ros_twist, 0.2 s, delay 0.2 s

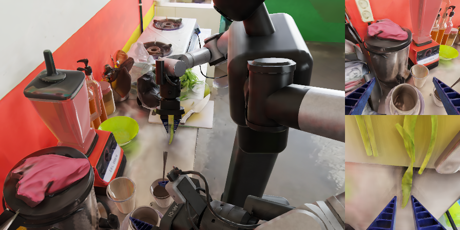R 283 -112 21, -4 28 -96, -99 -12 0, 26. L 246 409 303, 88 -39 -28, -41 -91 -1, 103. Camera 138 718 823, 12 -75 -64, -99 -16 -1

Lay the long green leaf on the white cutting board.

right_twist: {linear: {x: -0.003, y: 0.000, z: -0.014}, angular: {x: 0.00, y: 0.00, z: 0.00}}
right_gripper: {position: 0.026}
left_twist: {linear: {x: 0.000, y: 0.000, z: 0.000}, angular: {x: 0.00, y: 0.00, z: 0.00}}
left_gripper: {position: 0.103}
